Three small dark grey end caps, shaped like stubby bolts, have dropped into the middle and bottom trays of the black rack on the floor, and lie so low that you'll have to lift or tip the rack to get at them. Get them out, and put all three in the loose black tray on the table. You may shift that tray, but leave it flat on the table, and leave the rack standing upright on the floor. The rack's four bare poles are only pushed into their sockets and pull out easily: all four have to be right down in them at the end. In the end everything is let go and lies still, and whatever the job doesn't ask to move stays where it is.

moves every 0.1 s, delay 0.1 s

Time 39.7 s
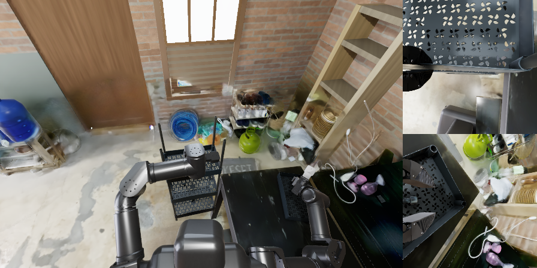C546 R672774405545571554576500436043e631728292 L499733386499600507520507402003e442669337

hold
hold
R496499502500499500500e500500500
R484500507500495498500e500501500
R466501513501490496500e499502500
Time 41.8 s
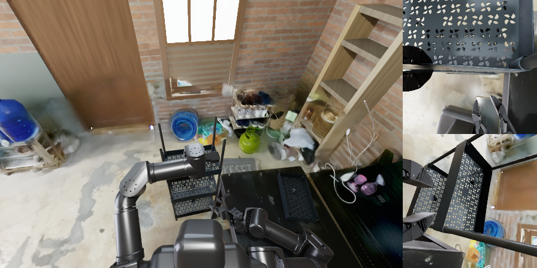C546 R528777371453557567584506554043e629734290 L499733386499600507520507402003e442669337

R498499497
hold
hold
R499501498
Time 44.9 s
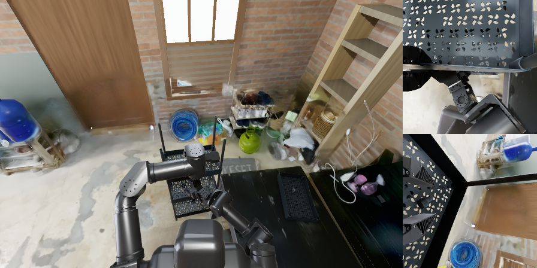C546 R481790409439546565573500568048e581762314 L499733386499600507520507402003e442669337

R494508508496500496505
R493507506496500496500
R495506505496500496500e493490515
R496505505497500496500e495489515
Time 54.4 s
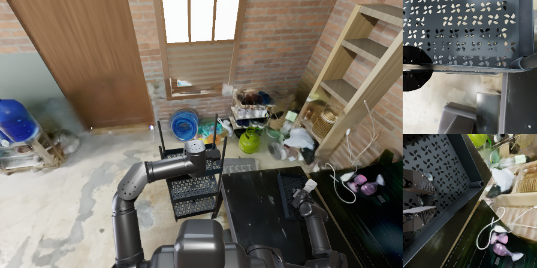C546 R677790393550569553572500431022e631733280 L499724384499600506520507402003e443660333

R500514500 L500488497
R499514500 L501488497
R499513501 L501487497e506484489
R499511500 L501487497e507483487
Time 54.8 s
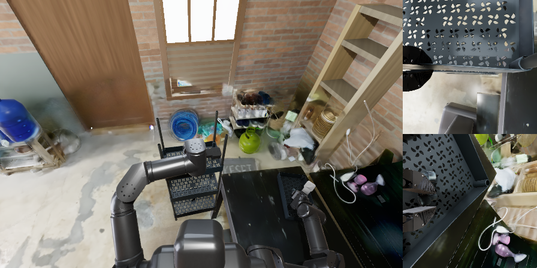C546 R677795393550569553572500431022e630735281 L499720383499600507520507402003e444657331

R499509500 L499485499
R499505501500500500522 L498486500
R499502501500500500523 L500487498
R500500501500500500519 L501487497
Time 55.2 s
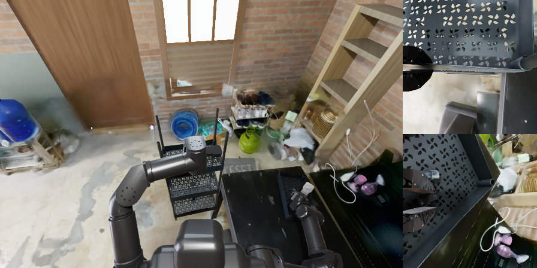C546 R677799393550569552572500431030e629737281 L499714381499600507520507402003e446651326

R500500500500500500508 L500487498
R500495500 L499486499e506487488
R500489500 L500487499e507487488
R501485500 L499486499
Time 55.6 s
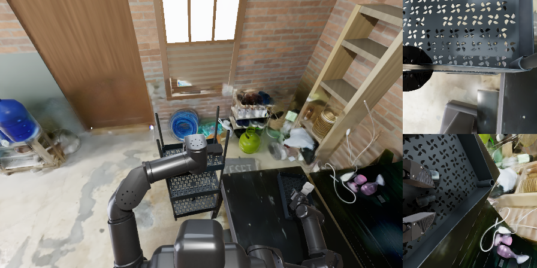C546 R677798393550569552572500431043e630736281 L500709379499600506520506402003e447648323

R501485500 L499486499
R500486500 L500487498
R500485500 L500487498
R501485500 L499486499
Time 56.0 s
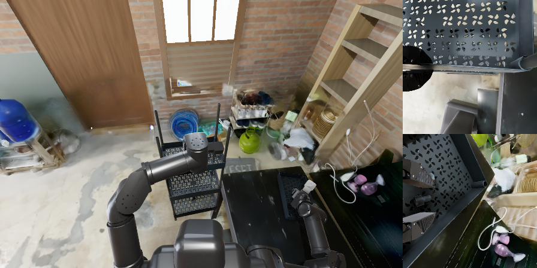C546 R677792393550569552572500431043e631734281 L500704378499600507520507402003e448644319

R501486500 L500486498
R501486500 L500487498
R500486500 L500487498
R501485500 L499487499
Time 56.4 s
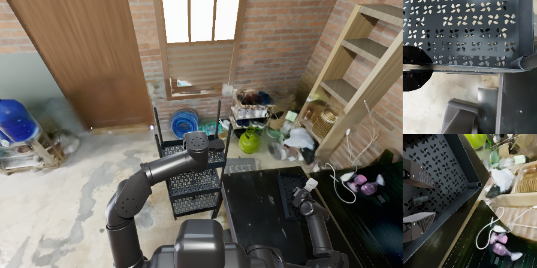C546 R677786393550569552572500431043e632732280 L500698376499600507520507402003e449642317

R501485500 L499486499
R501485500 L499486499
R500485500 L500487498
R500486500 L500487498
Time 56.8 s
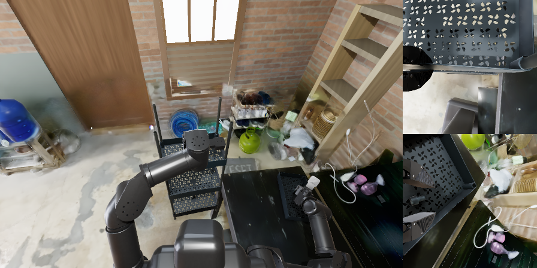C546 R677781393550569552572500431043e633730280 L500693375499600507520507402003e450640314

R500486500 L500487498
R501486500 L499488499
R501485500 L499490500
R500490500 L499495501
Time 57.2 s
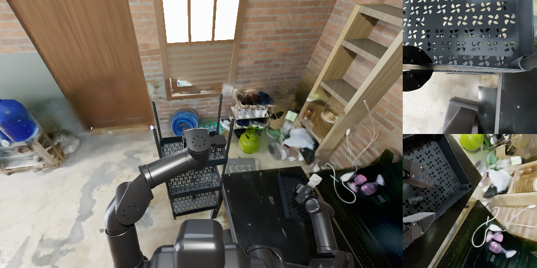C546 R677775393550569552572500431043e633728280 L501688374499600507520507402003e451639312

R500496501 L499498501e504498496
Le504498497
L499499502
L499499503
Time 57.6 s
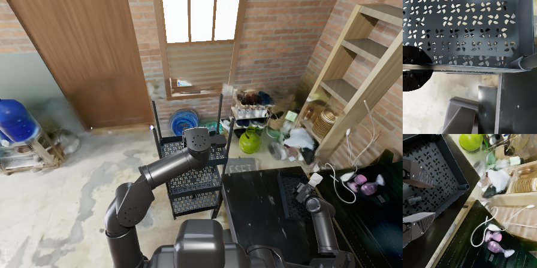C546 R677774393550569553572500431043e634727280 L501688373499600507520507402003e452638310

L499500502
hold
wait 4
R495501501500499499500e500501500
R479504506499495498500e499502501
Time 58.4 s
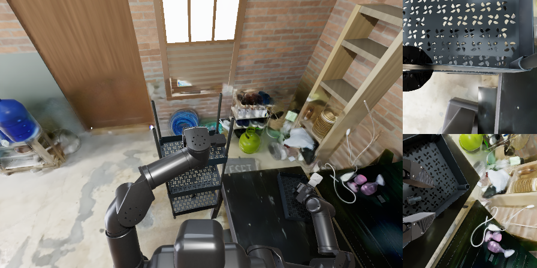C546 R677773393550569553572500431043e634727280 L500688374499600507520507402003e452638310

R456508512498489497500e498503503
R434512516497484497500e498505504
R414514515497479496500e497506505
R397516510497475496500e496507505
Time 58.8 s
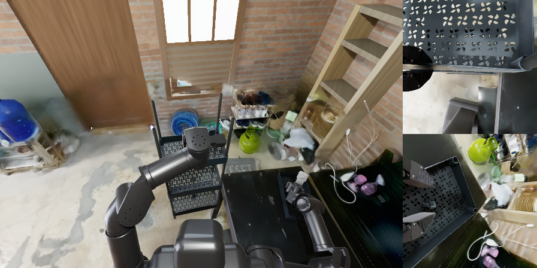C546 R657777399543569558583495445043e633729281 L500688374499600507520507402003e452638311

R382518500497473496500e496507506
R373517489498471497500e496508507
R366514475498469499500e495508507
R367509460499469500500e495508507
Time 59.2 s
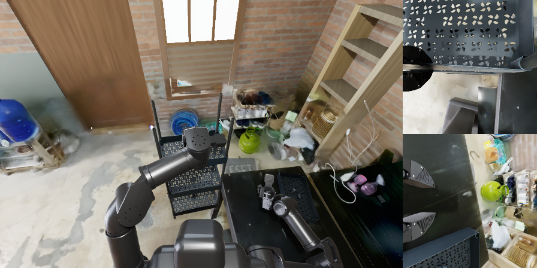C546 R608784398521570569598488482043e632731284 L500688374499600507520507402003e452638311

R372504447500469502500e495507506
R381499436499470504500e496507505
R395492430499473505500e496506506
R411486429500476506500e496505505
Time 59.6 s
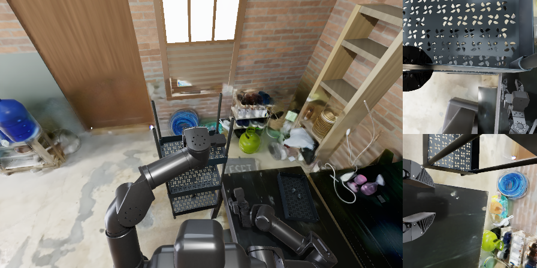C546 R557785377489570570597491524043e630734286 L500688374499600507520507402003e452638311

R427483433500479506500e497504503
R445483442500483506500e497504502
R462486456501487505500e499502501
R478491473500492503500e499501500
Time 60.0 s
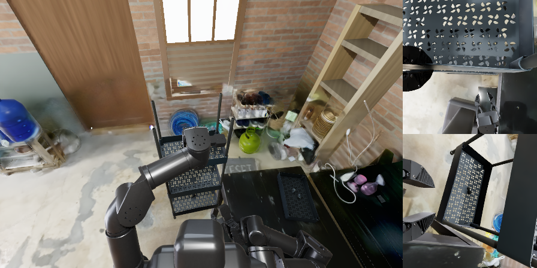C546 R529779353465568564587498549043e629736288 L500688374499600507520507402003e452638311

R491496488499497501500e499501501
R497498498
R498499499
hold
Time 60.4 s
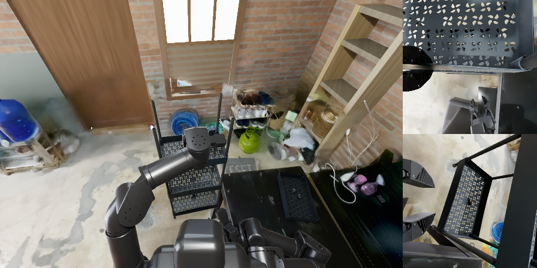C546 R526778348461568562585499553043e628736288 L500688374499600507520507402003e452638311

hold
R498501505501501501500e499502499
R496506518502503503500e495509500
R494514533502506506500e489517502
R491522545503509507500e482525504
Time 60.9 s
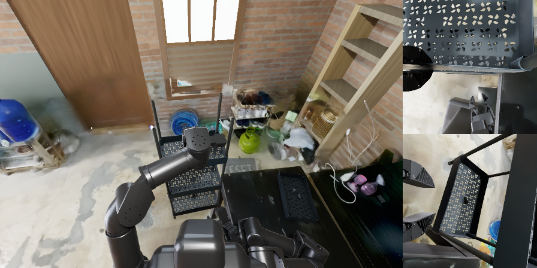C546 R524779354461565565586501551043e626739289 L500688374499600507520507402003e452638311

R488529551504509506500e475531507
R483534551505508506500e470533509
R479537548506506505500e467532510
R474539540506503503500e464530510
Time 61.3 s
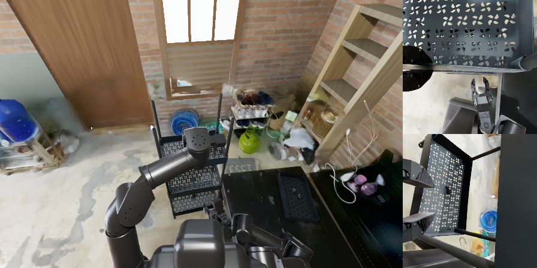C546 R519790375464555575591505540043e616751292 L500688374499600507520507402003e452638311

R470536532506501501500e463526510
R467532523506498500500e465522510
R467526515506496500500e470516508
R474520509505497499500e476511506
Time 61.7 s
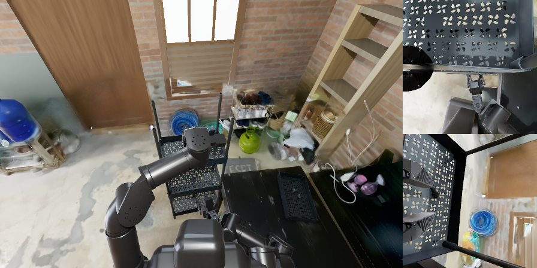C546 R508802388463548580591503540043e603761296 L500688374499600507520507402003e452638311

R484512504503498499500e485507504
R493505501e494502501
hold
hold
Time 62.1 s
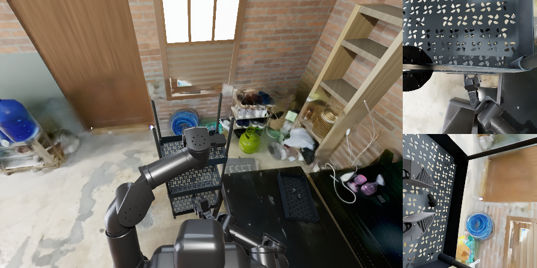C546 R501807390461544581590500543043e596764298 L500688374499600507520507402003e452638311

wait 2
R498504503498500499500
R497508506496500498500
R497509509495500498507
R497509511495500497507
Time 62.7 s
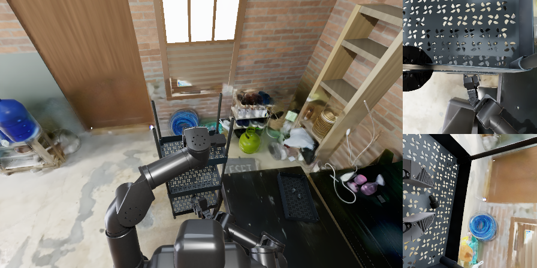C546 R500809391462547579590500544043e595764299 L500688374499600507520507402003e452638311

R497509511495500497508
R497509510495501498505
R498509510495501498505
R498509510496500497500
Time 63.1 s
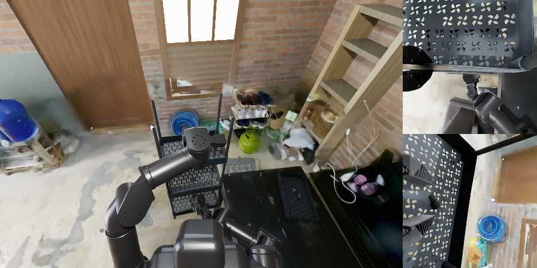C546 R498815394463556575590501544052e590764304 L500688374499600507520507402003e452638311

R498507512496500497500
R496507511495501498500
R496506511496501498500
R497506511496500498500
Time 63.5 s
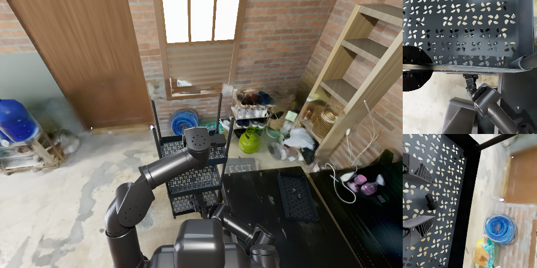C546 R496818398466562570590500544054e585764308 L500688374499600507520507402003e452638311

R498506510496500498500
R498504509497501498500
R498504507497501499500
R499503506498501499500
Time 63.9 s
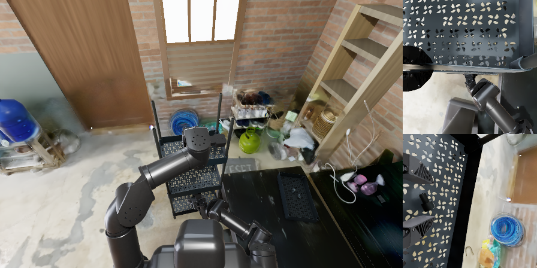C546 R495821401467566567590500544054e581763312 L500688374499600507520507402003e452638311

R501501504499500499460
R500500502500500500460
R501499501500500500460
R501500500500500500468
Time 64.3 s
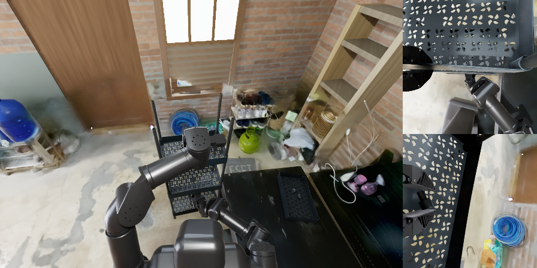C546 R494821403468568566590500544032e580763313 L500688374499600507520507402003e452638311

R501500500500500500468
R501500501500500500468
R503497497502500501490
R504494493504500502490
R505494488504500502490
